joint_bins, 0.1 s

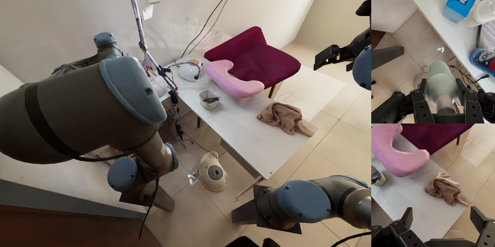R joints -73 -53 -112 -76 82 14, 369 -370 434, 49 0 -87, -1 -100 0, 87. L joints -56 -81 -119 -70 90 -65, 407 420 203, 0 1 -100, 99 14 0, 47. Camera -118 2 763, 56 16 -82, 16 -98 -8

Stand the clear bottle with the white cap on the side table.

128 128 128 128 128 128 253 115 129 126 129 128 122 19
